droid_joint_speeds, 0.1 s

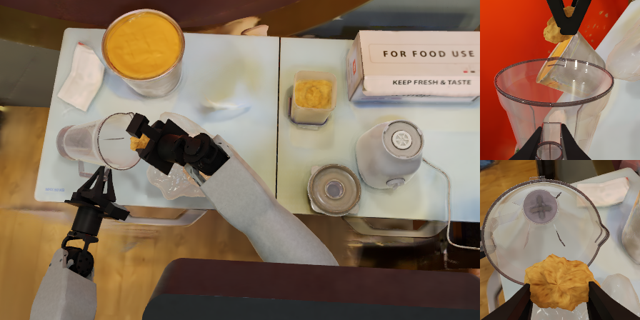R joints -8 0 45 87 12 -37 30, 458 270 203, 30 73 -61, 92 -38 -1, 44. L joints -35 18 8 -95 -39 -27 -13, 394 364 166, 98 -18 -4, -14 -57 -81, 15. Camera 160 42 1150, 27 1 -96, 4 -100 0

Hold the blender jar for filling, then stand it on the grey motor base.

[0.01, -0.01, -0.01, 0.01, 0.01, 0.03, -0.02, 0.66, 0.02, 0.11, -0.05, 0.00, -0.38, 0.04, -0.03, 1.00]
